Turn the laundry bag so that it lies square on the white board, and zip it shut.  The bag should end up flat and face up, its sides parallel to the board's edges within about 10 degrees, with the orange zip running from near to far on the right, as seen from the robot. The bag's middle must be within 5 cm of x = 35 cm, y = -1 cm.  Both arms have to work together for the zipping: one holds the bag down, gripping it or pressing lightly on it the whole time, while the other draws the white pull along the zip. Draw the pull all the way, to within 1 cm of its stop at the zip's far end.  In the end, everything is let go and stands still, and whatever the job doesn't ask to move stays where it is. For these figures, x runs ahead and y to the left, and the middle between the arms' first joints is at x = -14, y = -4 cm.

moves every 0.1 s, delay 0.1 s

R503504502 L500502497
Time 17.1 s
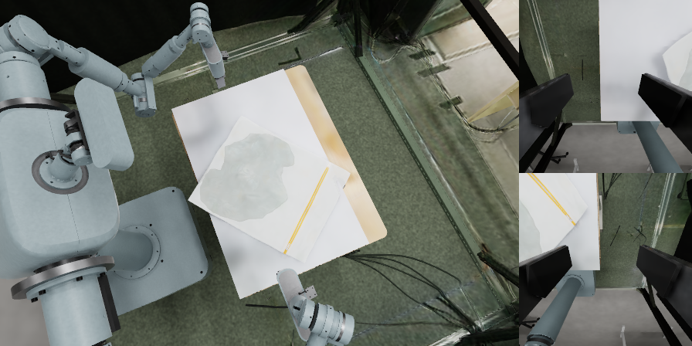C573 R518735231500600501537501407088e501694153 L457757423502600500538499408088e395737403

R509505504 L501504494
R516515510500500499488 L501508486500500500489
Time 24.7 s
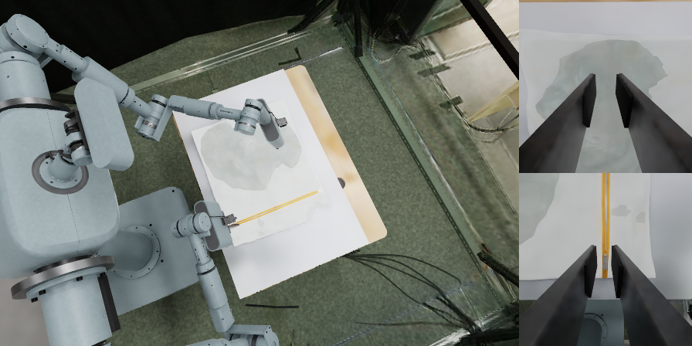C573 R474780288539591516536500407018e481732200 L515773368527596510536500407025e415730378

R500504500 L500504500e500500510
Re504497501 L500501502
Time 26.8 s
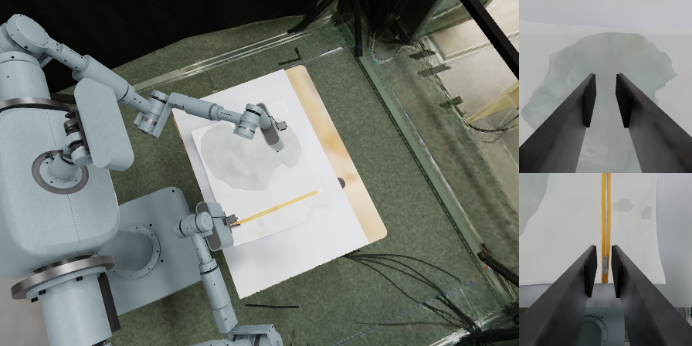C573 R475785288539591516536501407018e484730199 L515778367527596510537500407025e414731382

R500501500501501500482 L500503500
R500500499500500500494e507495503 L500503500
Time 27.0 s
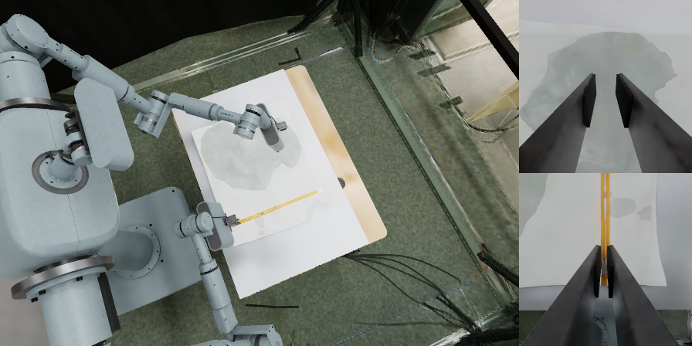C573 R475785288539590516536501407007e484730199 L515779367527596510536500407025e414731382

R500500500500500500494e508493503 L500503500
R501499500500500500494 L500503500
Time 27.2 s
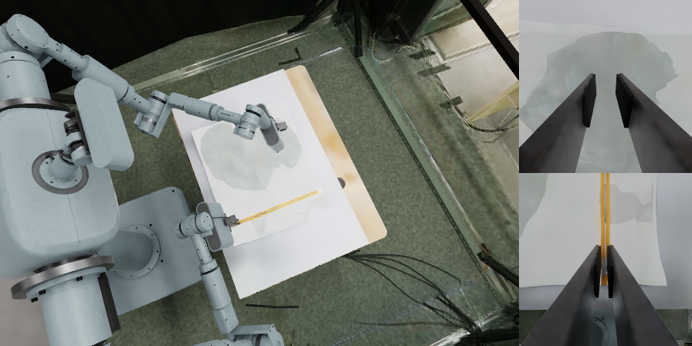C573 R475785288539590516536501407007e485729199 L515779367527596510536500407025e414731382

L500503500
hold
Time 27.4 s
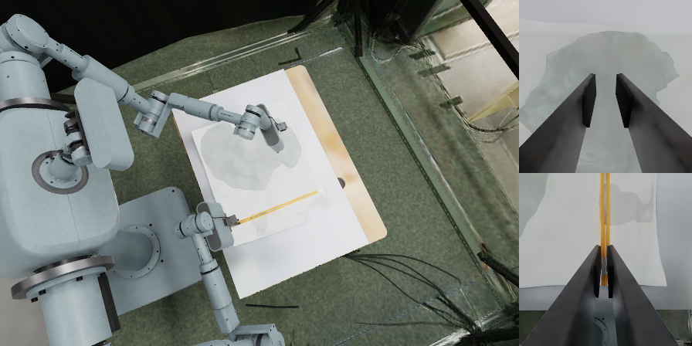C573 R475785288539590516536501407007e485729199 L515780367527596510536500407025e414731382

Le500500505
Le500500505
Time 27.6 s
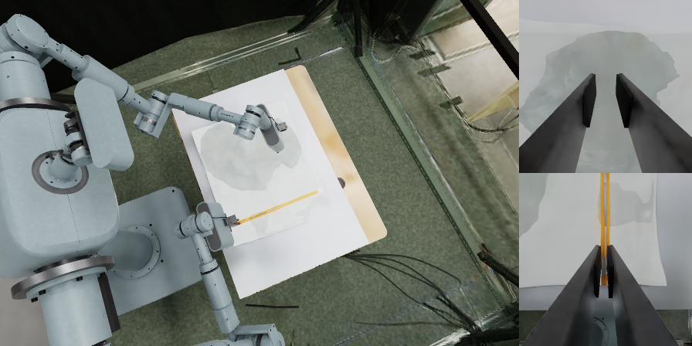C573 R475785288539590516536501407007e485729199 L515780367527596510536500407025e414731382

hold
hold
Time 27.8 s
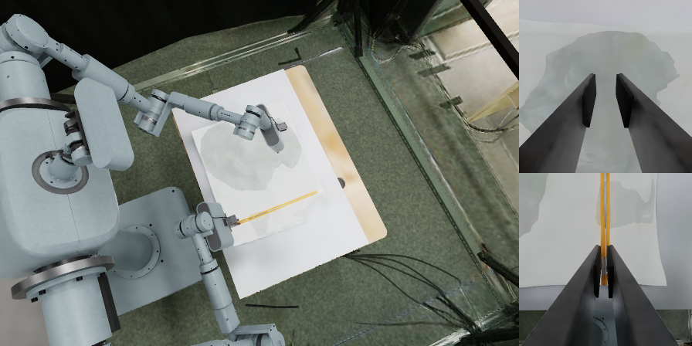C573 R475785288539590516536501407007e485729200 L515780367527596510536500407025e414731383

hold
R502500501
R505500502
R511500504
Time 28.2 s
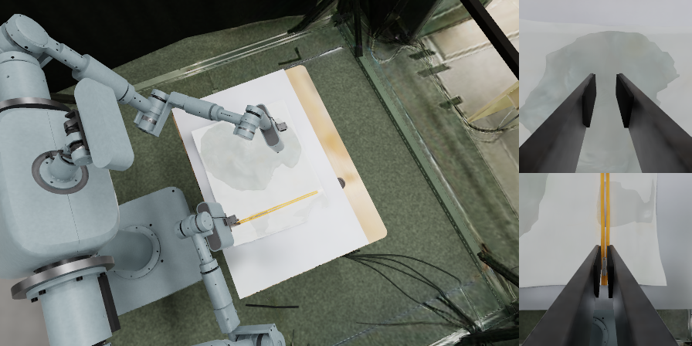C573 R475785288539591516536501407007e486728200 L515780367527596510536500407025e414731383

R517499506
R523499509e513489503
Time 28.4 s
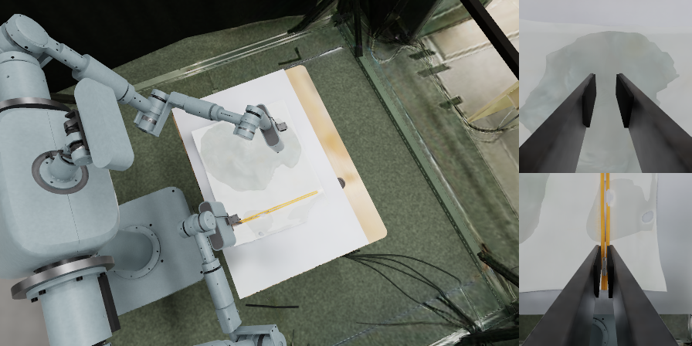C573 R478785289539591516536501407007e487727200 L515780367527596510536500407025e414731383

R528500511e514487504
R531499511
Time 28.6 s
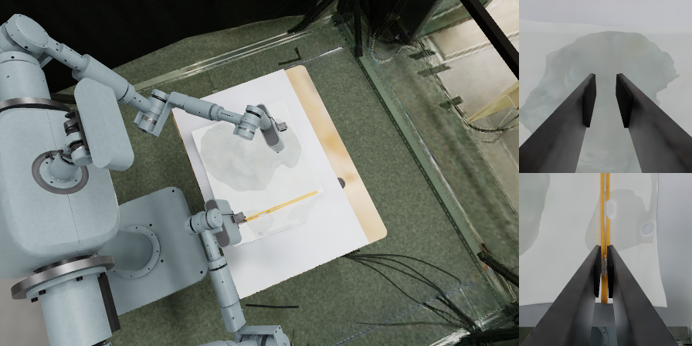C573 R483786291539591516536501407007e489725200 L515780367527596510537500407025e414731383

R532499512
R532499512
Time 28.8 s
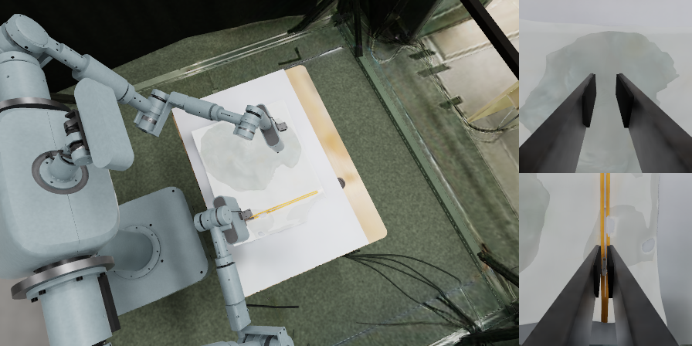C573 R489786293539591516536501407007e492723200 L515780367527596510537500407025e414731383

R531499511
R532499512
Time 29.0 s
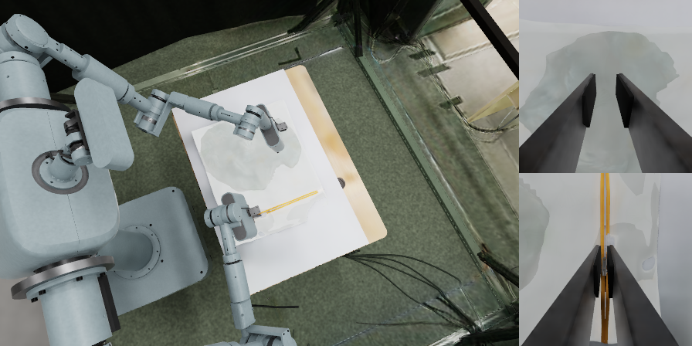C573 R496786296539591516536501407007e493721201 L515780367527596510537500407025e414731383

R532499512
R531499512 L499500500
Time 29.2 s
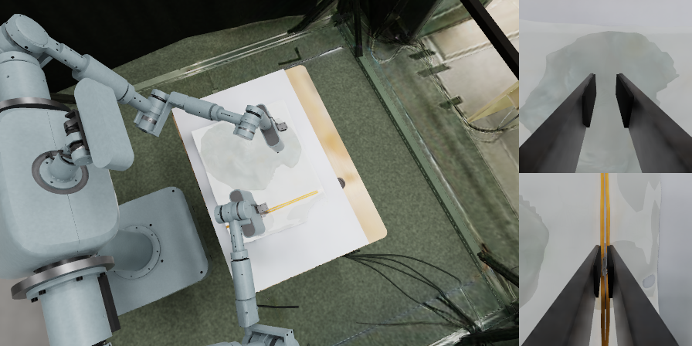C573 R501786298539591516536501407007e495720202 L515780367527596510537500407025e414731383

R531499511 L500500500
R531499511
